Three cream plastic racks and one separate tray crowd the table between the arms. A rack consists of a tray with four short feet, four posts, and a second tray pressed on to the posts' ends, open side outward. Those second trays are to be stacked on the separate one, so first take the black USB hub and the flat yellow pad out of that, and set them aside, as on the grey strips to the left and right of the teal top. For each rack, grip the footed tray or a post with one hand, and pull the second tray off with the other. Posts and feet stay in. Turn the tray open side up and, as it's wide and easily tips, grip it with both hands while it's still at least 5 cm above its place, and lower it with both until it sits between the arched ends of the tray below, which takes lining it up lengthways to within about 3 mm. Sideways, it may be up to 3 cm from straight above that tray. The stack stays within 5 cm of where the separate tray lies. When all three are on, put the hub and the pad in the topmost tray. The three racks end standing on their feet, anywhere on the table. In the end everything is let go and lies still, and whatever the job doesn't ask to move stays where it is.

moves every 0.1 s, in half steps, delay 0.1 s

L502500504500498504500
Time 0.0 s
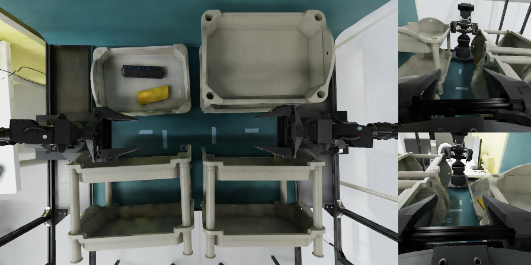C587 R544641255400498500500496600074 L462641255600501503503494400074

L501502506501496511500
L499512498499502532500
L495514487494508550500
L487530514498498571500
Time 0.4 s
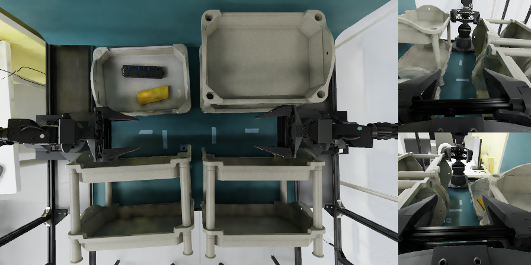C587 R544641255400498500500496600074 L462645254599516503504493400074

L480536544505488579500
L487556583515478580500
L496568606520476578500
L501582614515480573500
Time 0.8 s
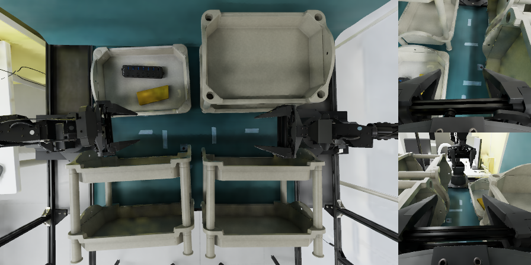C587 R544641255400498500500496600074 L459655262580559510512500401074

L501594614512484571500
L496600610503488566500
L496604606496492563500
L492610598487494558500
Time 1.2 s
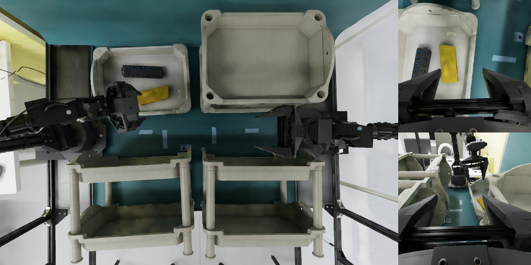C587 R544641255400498500500496600074 L458674281544588519517513402074

L491612592484496556500
L495612564478500549500
L500612538474504545500
L506580517480506531500
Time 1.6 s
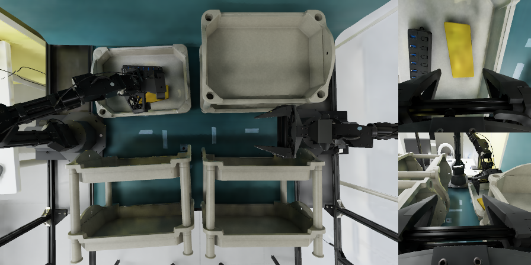C587 R544641255400498500500496600074 L456697295510599508514507401074

L511548508488504515500
L512514505
L510496506
L510486506
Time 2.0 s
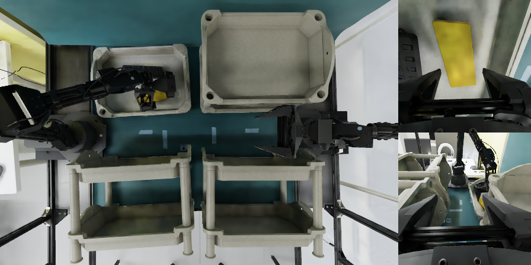C587 R544641255400498500500496600074 L456707295498600500512500401074

L511486508
L508486507
L508486507
L505486506
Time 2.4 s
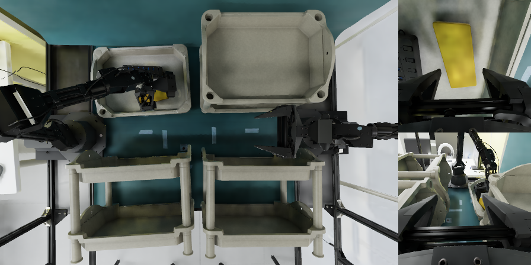C587 R544641255400498500500496600074 L456707295498600500512500401074

L505488504
L504490503
L501494502
L501496502
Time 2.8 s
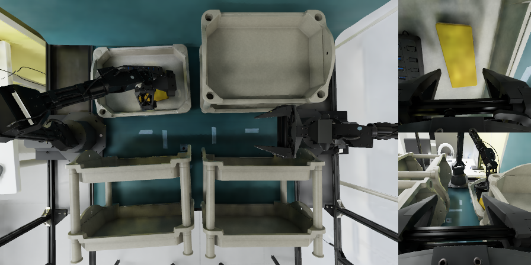C587 R544641255400498500500496600074 L457706296499600500512500401074

hold
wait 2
L503504501500494500500
L505510502501488502500
L508520503500482500500
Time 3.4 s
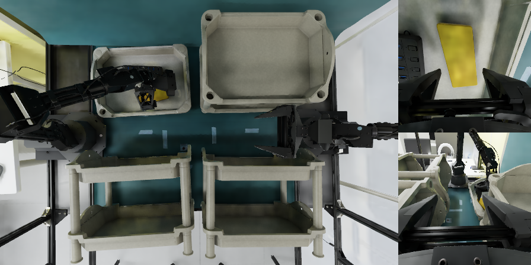C587 R544641255400498500500496600074 L457705296500600501513501401074

L511530503498482501500
L505536502499488503500
L502538499499494503500
L499530498
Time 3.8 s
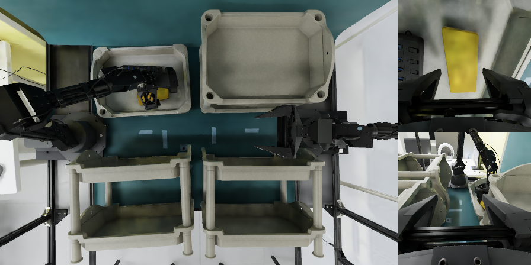C587 R544641255400498500500496600074 L459709297501600501522501403074

L496522497
L495518494
L495514494
L493514495497500504460
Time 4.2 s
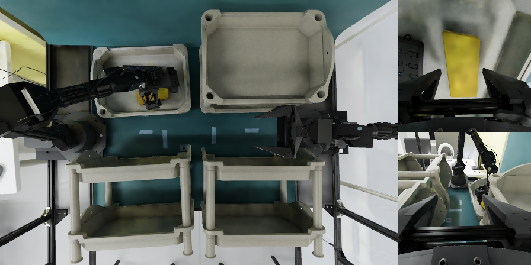C587 R544641255400498500500496600074 L459710298501600501523501403074

L493514495497500504460
L493514495497500504460
L493512495497500504460
L493512495498500505460
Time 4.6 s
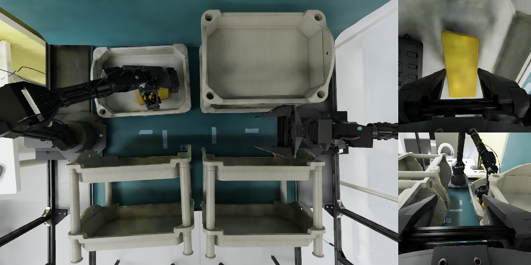C587 R544641255400498500500496600074 L459711297501600501523501403056

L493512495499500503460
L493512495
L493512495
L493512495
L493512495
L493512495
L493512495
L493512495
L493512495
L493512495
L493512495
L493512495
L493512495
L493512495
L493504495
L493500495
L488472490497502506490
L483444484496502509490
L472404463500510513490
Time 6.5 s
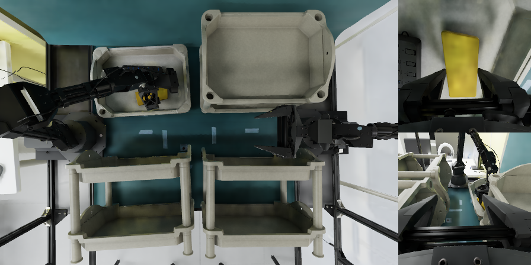C587 R544641255400498500500496600074 L457709296498600499523500403056

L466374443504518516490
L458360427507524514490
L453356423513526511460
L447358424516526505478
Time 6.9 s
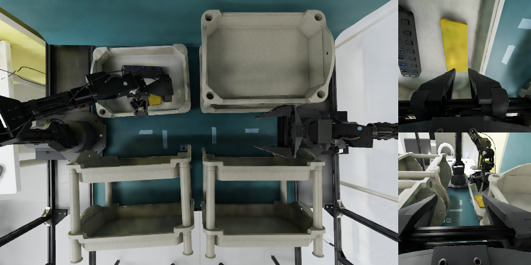C587 R544641255400498500500496600074 L450689287488599502513503401014

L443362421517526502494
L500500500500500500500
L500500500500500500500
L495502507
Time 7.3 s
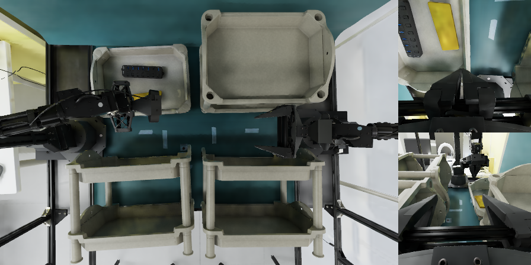C587 R544641255400498500500496600074 L445675278488599508503509400000

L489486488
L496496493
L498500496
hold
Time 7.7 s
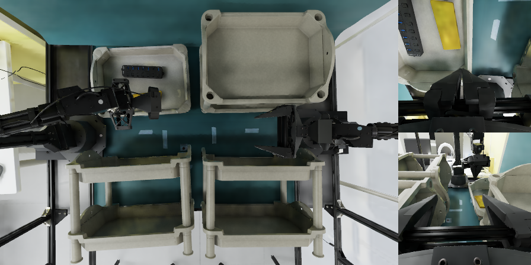C587 R544641255400498500500496600074 L444674278487599509504509400000

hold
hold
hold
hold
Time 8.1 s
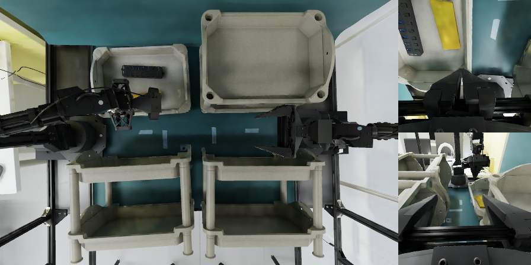C587 R544641255400498500500496600074 L444674278487599509503509400000

hold
L503508505500498500514
L504514512497498499506
L512536532495492496533
L519558553492486493530
L525574570492484488540
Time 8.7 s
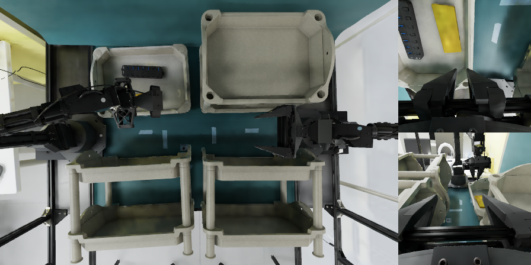C587 R544641255400498500500496600074 L446677281489599507505508400025

L529582577492484484536
L528588567492488484526
L525590557492492484510
L519590528490496489500
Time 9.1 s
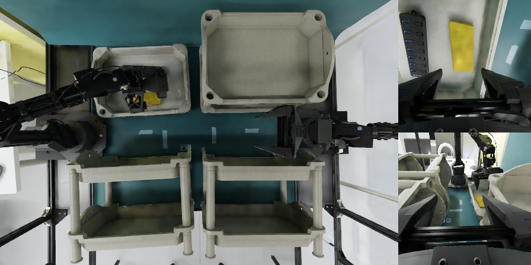C587 R544641255400498500500496600074 L452690293498600503513503401071

L515588508488500495500
L506566490488502499500
L496544488488500504500
L492524493493498504500
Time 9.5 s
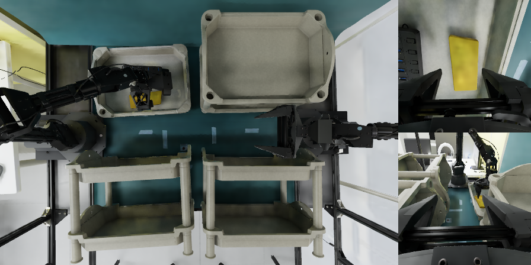C587 R544641255400498500500496600074 L455703294501600497513497401072

L492512497
L493508499
L494506501
L494506501
L496504500
L496504500
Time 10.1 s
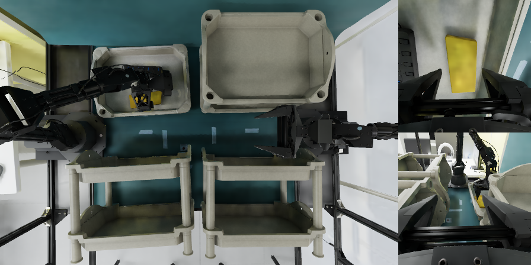C587 R544641255400498500500496600074 L454705293500600495513495401072

L496502500
hold
hold
hold
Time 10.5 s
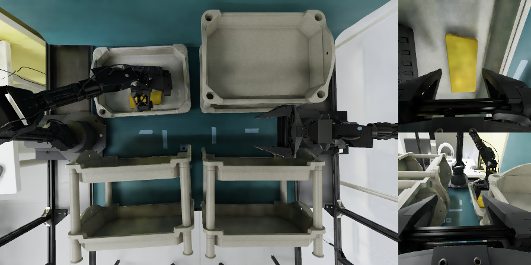C587 R544641255400498500500496600074 L453705293500600494514495401072

hold
L500508500
L495516498499502498500
L495526498
L496534500
L496532500
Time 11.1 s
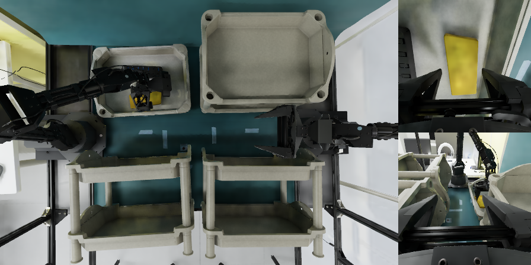C587 R544641255400498500500496600074 L453708293501600494513494401072

L497524499
L498514501
L500506500
hold
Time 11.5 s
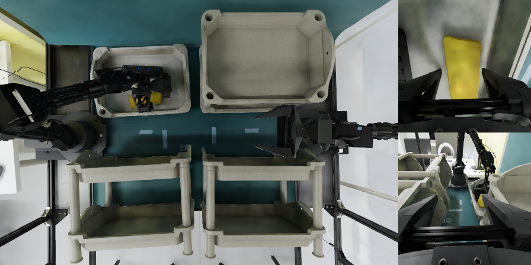C587 R544641255400498500500496600074 L453712293501600494513494401072

hold
hold
L500500500500500500460
L500500500500500500460
L500500500500502500460
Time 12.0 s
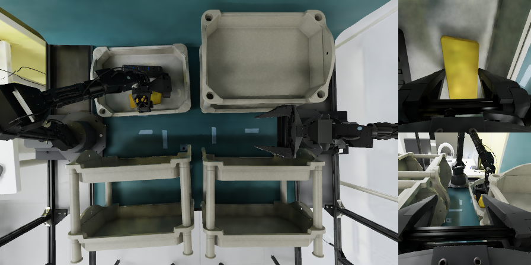C587 R544641255400498500500496600074 L453712293501600494513494401057

L500500500500502500460
L500500500500500500460
L500500500500500500460
hold
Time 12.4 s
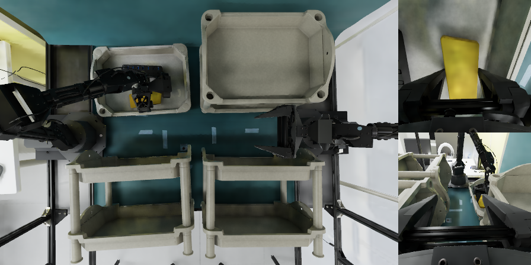C587 R544641255400498500500496600074 L453712293501600494513494401057

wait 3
L500494500
L500486500
L495464498499500503490
L494440497497500504490
L492404484500506504490
L485382472502510508490
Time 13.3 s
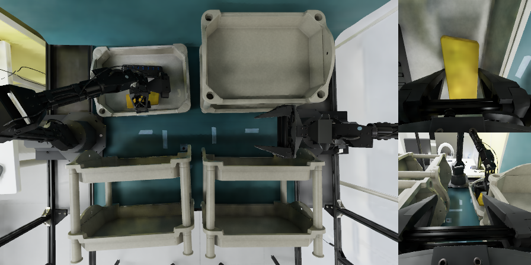C587 R544641255400498500500496600074 L450707292497600492512492401057

L477362451507518510490
L471354436512524510490
L465352428518526504490
L459352425520526499490
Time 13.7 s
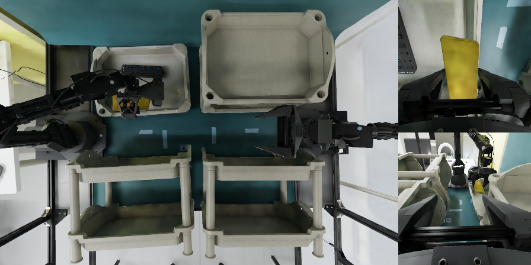C587 R544641255400498500500496600074 L444685283489599496502496400057

L451358422519526493490
L448362421519524488490
L442370415515528481490
L439374412509532475490
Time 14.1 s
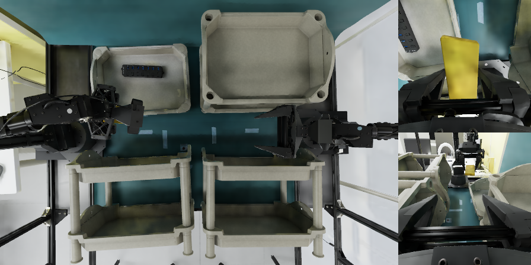C587 R544641255400498500500496600074 L435661269493599508486507401057

L430384408500538470490
L426390405494544467490
L418408398481556467490
L413422392472568472490
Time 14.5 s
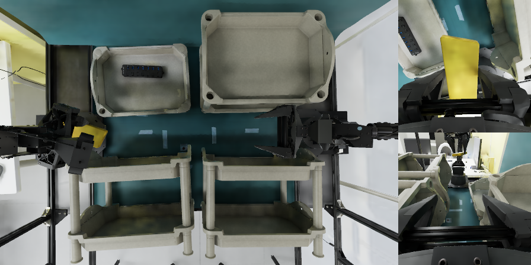C587 R544641255400498500500496600074 L422642253513599507464512408057

L408446392465578484490
L405466391464586496490
L405498391470586511490
L405518389474586520490
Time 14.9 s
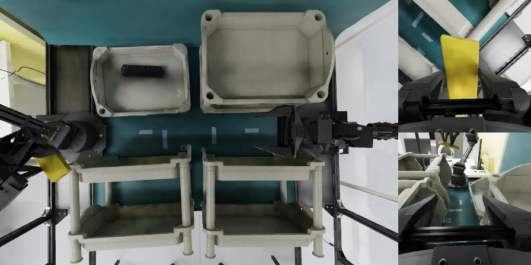C587 R544641255400498500500496600074 L405634235519596479425500433057

L407558390491576530490
L414584394503564532490
L422612401518550527490
L430630408524538519490
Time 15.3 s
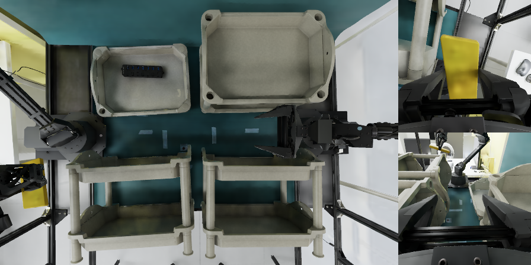C587 R544641255400498500500496600074 L390644217493595470405484473057

L435644419525526509490
L442650427523518501490
L448656439520516494490
L450656447515514490490
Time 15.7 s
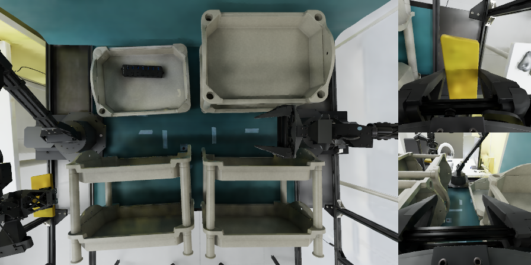C587 R544641255400498500500496600074 L380665204484597483403481485057

L457658459511516486490
L460658467507520483490
L475642486507518487490
L489626501509512491490
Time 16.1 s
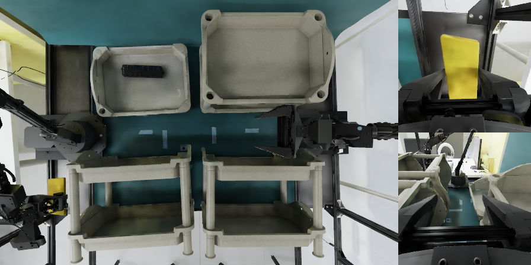C587 R544641255400498500500496600074 L372696196491599492401490495057

L500592513508504494490
L501570520509504495490
L498542519508502498490
L498524514508502498490
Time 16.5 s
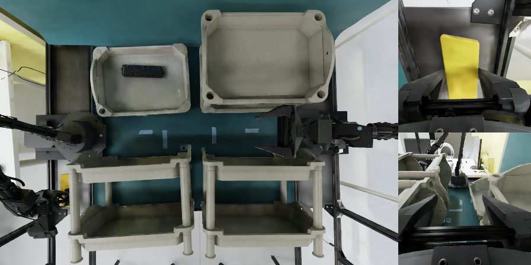C587 R544641255400498500500496600074 L372711197494600497400494498057

L497512511506502499518
L497506506504502500518
L497504506502502499515
L496502505
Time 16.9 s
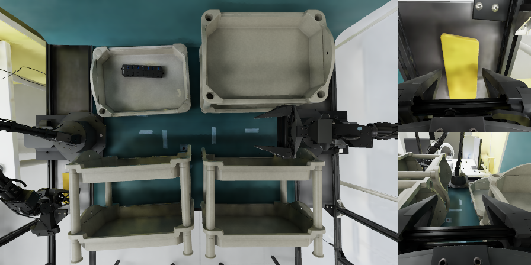C587 R544641255400498500500496600074 L372713198495600499400495498072

L496502505
hold
hold
hold
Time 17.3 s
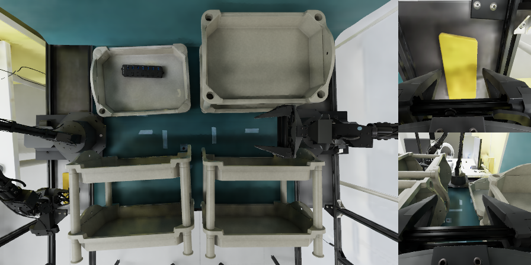C587 R544641255400498500500496600074 L372713198495600499400495499073

hold
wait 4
L500490500
L500480500
L503442505503498501500
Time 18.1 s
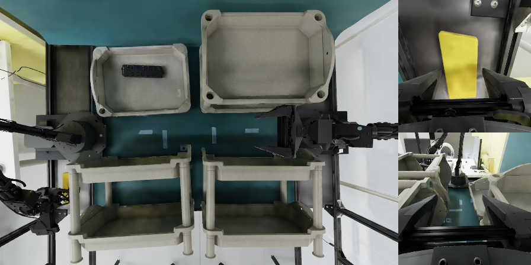C587 R544641255400498500500496600074 L372713199495600501400495499073

L507408510505496502500
L516368519507492505500
L527346526507490510500
L533336528497496513500
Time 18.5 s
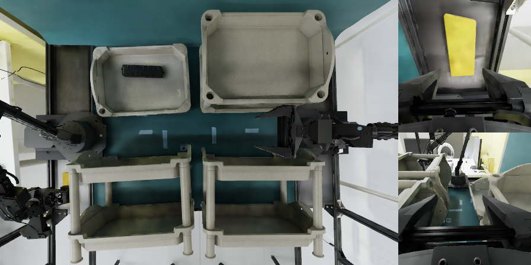C587 R544641255400498500500496600074 L373697204494600507400494496073

L535334525487504514500
L542336528478508509500
L548338532473508505500
L561346543469506496500
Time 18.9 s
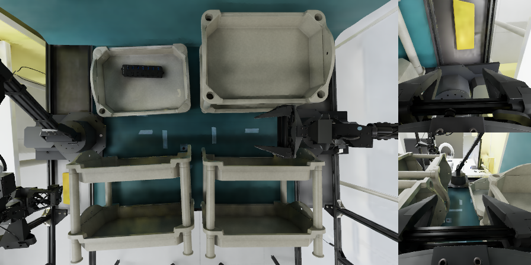C587 R544641255400498500500496600074 L380670211488599501401488500073

L569352550468502490500
L581368566474490480500
L591382579479478473500
L597414596498458470500
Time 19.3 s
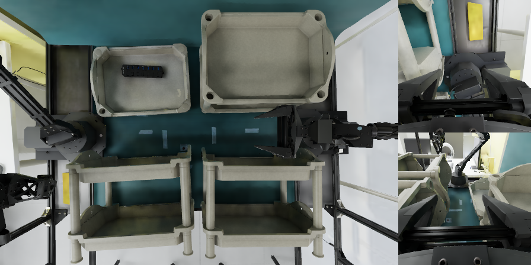C587 R544641255400498500500496600074 L393647221495599485400496503073

L602440610514440470500
L598480616531430486500
L596508619539422498500
L594536620540420511500
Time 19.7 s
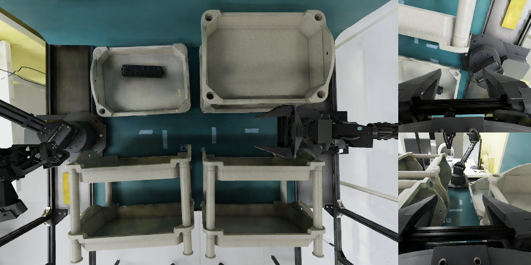C587 R544641255400498500500496600074 L409639241513599498406511469073

L590556622535424520500
L584574628526430525500
L577584631519436524500
L569590633509442518500
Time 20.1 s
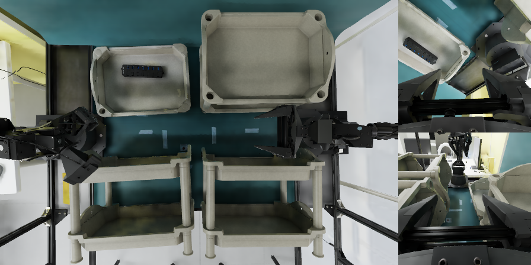C587 R544641255400498500500496600074 L425649262498598520428512432073

L564594632502448512500
L557598633497454504500
L552600631495458498500
L548600628492460488500
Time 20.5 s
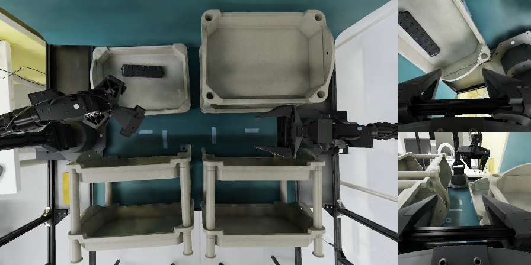C587 R544641255400498500500496600074 L436666285484597518452509413073

L546600627489460483500
L546598627490460476500
L546598629492460472500
L542594616494464471500
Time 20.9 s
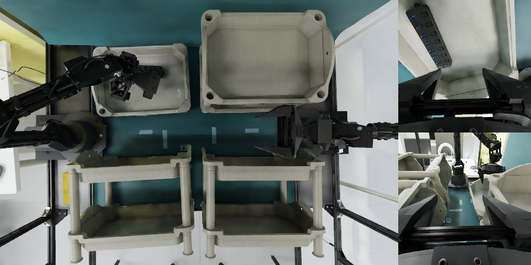C587 R544641255400498500500496600074 L442686306488599508475505403073

L538590604493466474500
L529560568494476483500
L518536540494484489500
L513508520499492494500
